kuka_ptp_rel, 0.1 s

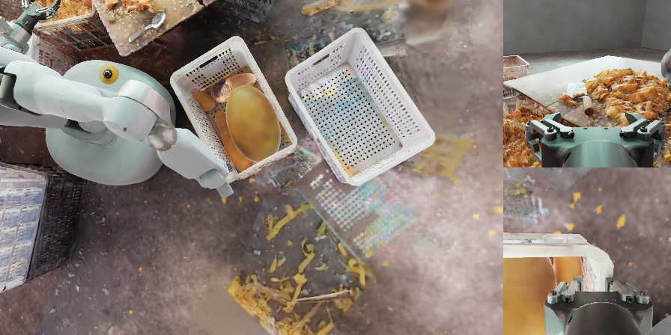R joints -68 -12 -72 84 -134 -30 7, -91 -624 255, 3 12 -99, -69 72 6, 34. L joints 105 -79 -33 -128 -9 14 4, 416 201 438, 95 -15 -28, -15 -99 0, 102. Camera -41 -905 1438, -1 14 -99, 26 -96 -14

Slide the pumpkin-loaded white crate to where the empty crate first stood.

R: PTP_REL {A1 0.22, A2 -0.36, A3 0.17, A4 -0.79, A5 -0.29, A6 -0.14, A7 -0.30}
R: GRIP(30.7)
